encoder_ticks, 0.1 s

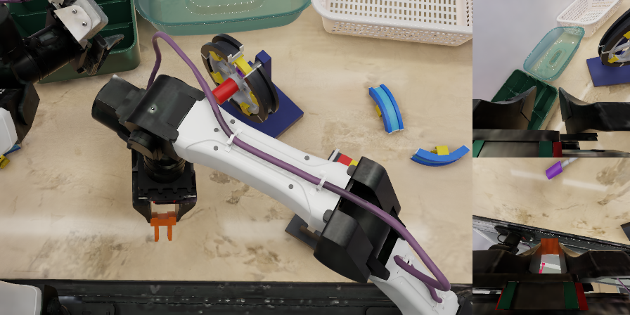R joints 61 133 129 -81 -11 55, 167 120 119, -14 17 -98, 10 -98 -19, 38. L joints 1 91 54 20 42 34, 454 216 191, 72 -65 -23, -69 -63 -37, 50. Camera -2 -2 848, 33 1 -94, 1 -100 -1
2740,3562,3520,1130,1923,2672,38,2064,3082,2661,2273,2528,2438,50

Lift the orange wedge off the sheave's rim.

2724,3633,3518,1085,1907,2698,24,2064,3083,2658,2274,2530,2437,50
